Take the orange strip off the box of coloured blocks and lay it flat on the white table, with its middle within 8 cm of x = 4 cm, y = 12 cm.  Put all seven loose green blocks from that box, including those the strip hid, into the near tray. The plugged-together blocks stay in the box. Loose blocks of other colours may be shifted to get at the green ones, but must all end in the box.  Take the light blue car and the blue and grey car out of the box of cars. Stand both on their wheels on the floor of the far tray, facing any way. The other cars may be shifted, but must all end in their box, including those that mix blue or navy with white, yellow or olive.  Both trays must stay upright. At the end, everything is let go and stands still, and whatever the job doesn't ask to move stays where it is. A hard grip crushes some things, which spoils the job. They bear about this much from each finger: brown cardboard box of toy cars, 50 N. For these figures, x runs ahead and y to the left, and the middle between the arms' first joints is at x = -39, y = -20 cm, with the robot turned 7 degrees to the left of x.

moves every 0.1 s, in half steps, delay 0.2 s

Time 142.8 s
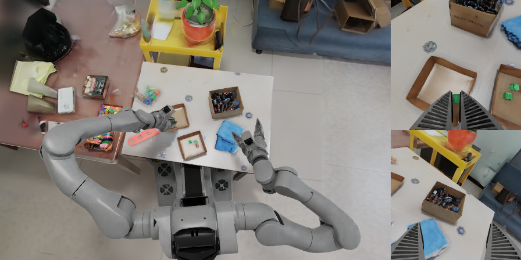C572 R555773343492560580584461537119e620741233 L478814354535590527556504417013e401671299

L562516404494516502500e537500519
L525506458496506500500e515502509
L509502489
L504502496
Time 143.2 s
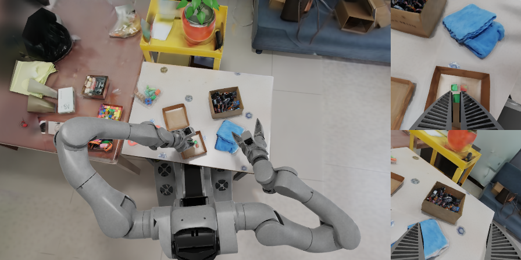C572 R555773343492560580584461537119e620741233 L492817334537591519545500411013e410671304

L504502498
L504502498
L504502498
L502500498
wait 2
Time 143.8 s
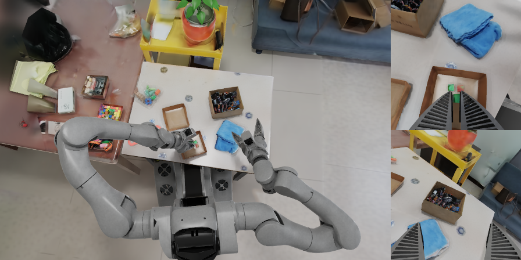C572 R555773343492560580584461537119e620741233 L493817333537591518545500411013e411672305

hold
L500524504e505518512
L500568506e514552531
L498580504e515562535
L498548496e509536519
L498514498
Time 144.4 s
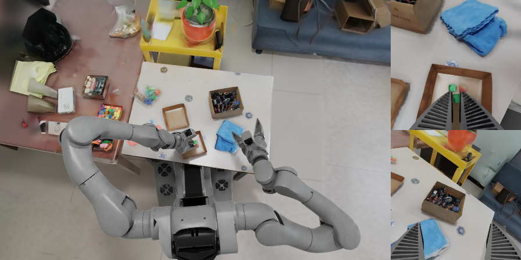C572 R555773343492560580584461537119e620741233 L493827334537591518545499411013e412676308

L498502504
L500500504
L500500504
L498500504
L500500504
hold
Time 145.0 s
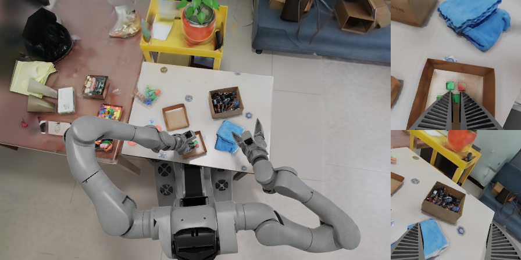C572 R555773343492560580584461537119e620741233 L493828334537591518545499411013e413679309

hold
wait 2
L500500500500500500509
L500500500500500500509
L500500500500500500506
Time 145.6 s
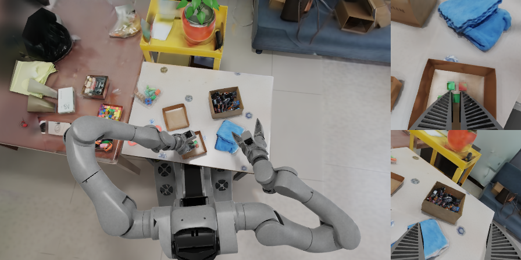C572 R555773343492560580584461537119e620741233 L493829334537591518545499411015e413679309

hold
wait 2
L500488500
L500476500
L500468498
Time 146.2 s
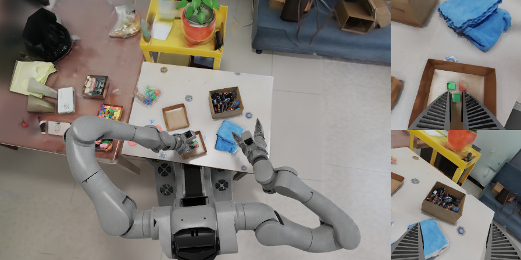C572 R555773343492560580584461537119e620741233 L493828334537591518545500411020e412679309

L498468496
L498480496
L500480494
L501474492
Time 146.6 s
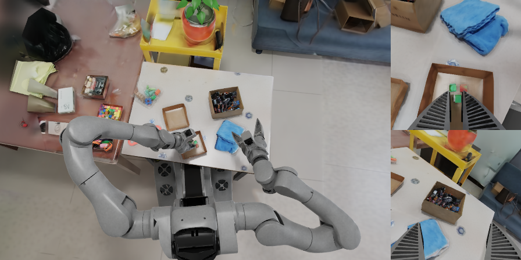C572 R555773343492560580584461537119e620741233 L493823335537591519545500411020e412675307

L500480494
L498492494
L499498492
L501498492
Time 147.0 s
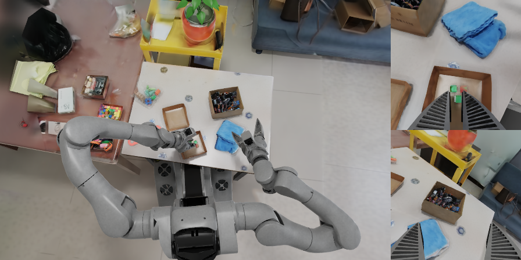C572 R555773343492560580584461537119e620741233 L493820335537591519545500411020e411673306

L501498492
L498500494
L500500496
hold
hold
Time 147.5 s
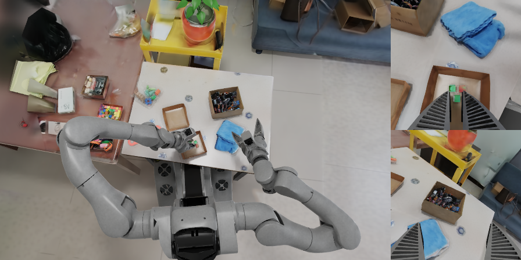C572 R555773343492560580584461537119e620741233 L493820334537591518545500411020e410673305

hold
L483498519502496502500e492498495
L434490571506484504500e469494482
L365480636510470505500e439492461
L294466675513456507500e414492441
L232456676513444509500e402498422
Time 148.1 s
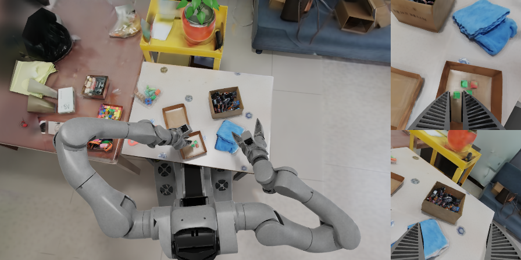C572 R555773343492560580584461537119e620741233 L480819346533591524554502416020e405672301

L325468605508464505500e438500449
L304472575506462502500e436508441
L223480555502446500500e416522413
L303482537502460500500e443518437
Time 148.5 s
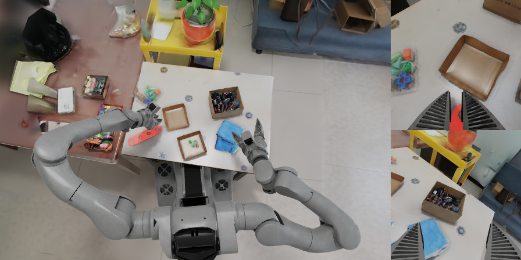C572 R555773343492560580584461537119e620741233 L437813370520591536576509436020e390672290

L319492504498462496500e451524438
L278514465492452493500e442540421
L276528439493448491500e444548417
L348530436493460489500e461542435
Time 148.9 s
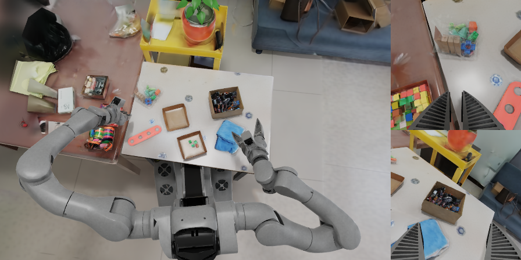C572 R555773343492560580584461537119e620741233 L391813370509592538593505464020e378677276

L413518461496476494500e479528460
L463510481498490498500e491512483
L486502497
L492500501
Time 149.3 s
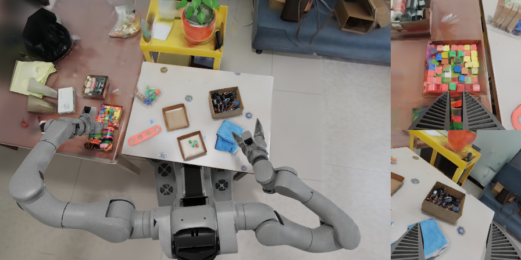C572 R555773343492560580584461537119e620741233 L372818361507593535598499483020e372684267

L492500499
L492502499
L492502499
L494502500
hold
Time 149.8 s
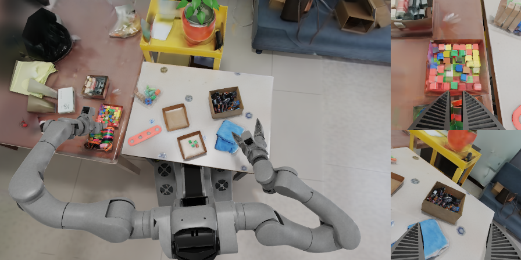C572 R555773343492560580584461537119e620741233 L371817361507593536599499483020e372684266

hold
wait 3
L501504512504500500479
L502510522506500500479
L502512522
